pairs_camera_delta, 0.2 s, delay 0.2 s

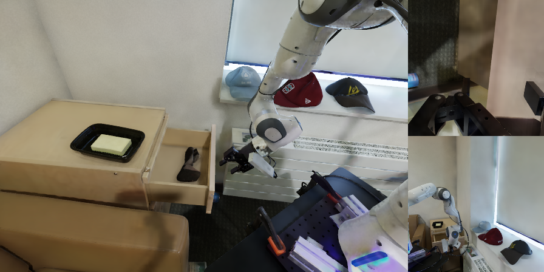R 100 141 870, -70 54 47, -72 -56 -42, 66. Camera 506, 7 -77 -64

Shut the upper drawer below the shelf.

position x=-9 y=+2 z=+3 rotation rx=+0.2 ry=+0.9 rz=+0.4 grip=-1
